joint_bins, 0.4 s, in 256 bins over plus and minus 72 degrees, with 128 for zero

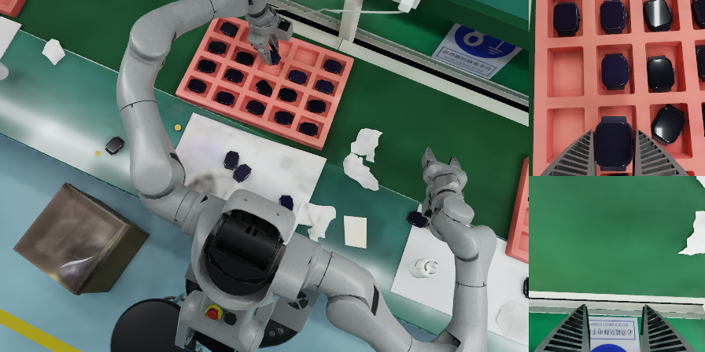R joints -92 -61 52 -138 -71 58 41, 456 -367 173, 71 3 -71, -5 100 0, 61. L joints -52 43 120 -76 -35 23 -62, 594 218 85, 3 -19 -98, -100 -1 -3, 43. Camera -70 -63 1392, 21 10 -97, 41 -91 -1

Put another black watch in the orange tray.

128 128 128 128 128 128 128 132 129 127 127 131 126 129 127 79
